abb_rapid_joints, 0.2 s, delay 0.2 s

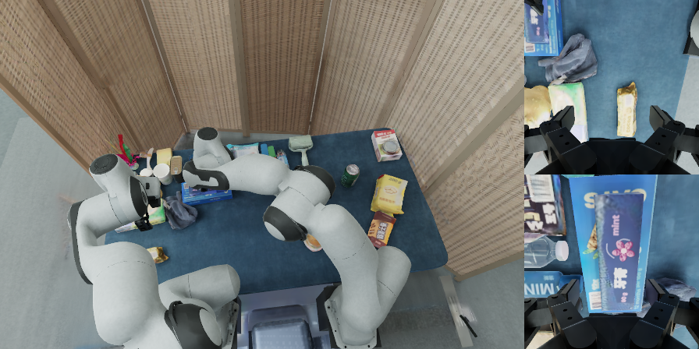R joints 49 44 -3 -86 19 138 71, 492 312 98, -3 23 -97, -99 -13 0, 75. L joints 16 -42 18 -157 13 116 59, 265 439 289, 0 0 -100, -99 -17 0, 85. Camera -147 45 1253, 50 1 -87, -3 -100 -3
T_ROB_R: MoveAbsJ [48.8,44.2,-3.0,-86.3,19.1,137.5,71.2], vmax, fine, tool0;
T_ROB_R: g_MoveTo 74.9;
T_ROB_L: MoveAbsJ [16.2,-42.4,18.0,-157.3,13.5,115.8,58.9], vmax, fine, tool0;
T_ROB_L: g_MoveTo 85.0;

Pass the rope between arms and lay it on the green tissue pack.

T_ROB_R: MoveAbsJ [45.0,31.8,-1.6,-104.3,22.0,142.6,63.3], vmax, fine, tool0;
T_ROB_R: g_MoveTo 84.5;
